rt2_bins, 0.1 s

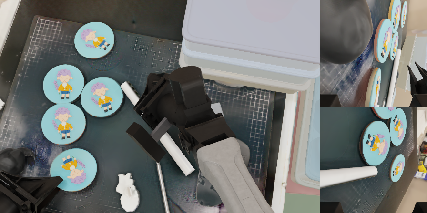R 507 81 80, 35 67 -66, 32 58 75, 30. L 251 244 40, 82 -37 -44, 41 -15 90, 30. Camera 216 16 893, 28 5 -96, 19 -98 0

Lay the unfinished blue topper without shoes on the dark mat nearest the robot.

0 128 128 128 128 128 128 153 127 129 127 129 132 129 157
